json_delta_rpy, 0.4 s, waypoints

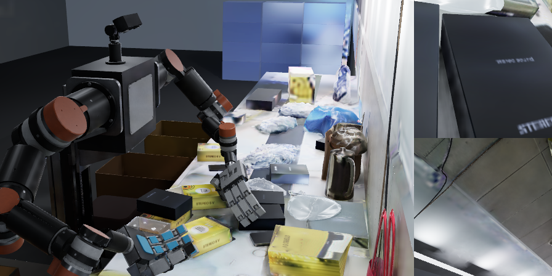R 420 -534 242, 81 34 47, 28 -94 19, 140, tips -102 -35 149, -164 -201 127, -133 -217 126, -105 -236 123. L 455 103 47, 58 19 -79, 60 -76 25, 141, tips -105 38 147, -156 203 128, -125 218 128, -94 233 128. Camera 777 -1697 908, -24 92 -30, 97 25 0

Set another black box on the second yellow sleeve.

{"right": {"position": {"x": 0.2, "y": 0.0, "z": 0.1}, "grip": 1.00, "thumb": {"thumb_x": 0.7, "thumb_y": -0.2, "thumb_z": 0.0}, "index": {"index_x": 0.3, "index_y": 0.3, "index_z": 0.3}, "middle": {"middle_x": 0.2, "middle_y": 0.3, "middle_z": 0.2}, "ring": {"ring_x": 0.1, "ring_y": 0.2, "ring_z": 0.1}}, "left": {"position": {"x": 9.7, "y": -11.8, "z": 0.1}, "rotation": {"roll": 0.0, "pitch": -0.3, "yaw": 4.4}, "grip": 0.98, "thumb": {"thumb_x": 0.1, "thumb_y": 0.2, "thumb_z": 0.0}, "index": {"index_x": 0.1, "index_y": -0.1, "index_z": 0.1}, "middle": {"middle_x": 0.1, "middle_y": -0.1, "middle_z": 0.1}, "ring": {"ring_x": 0.2, "ring_y": -0.3, "ring_z": 0.2}}}
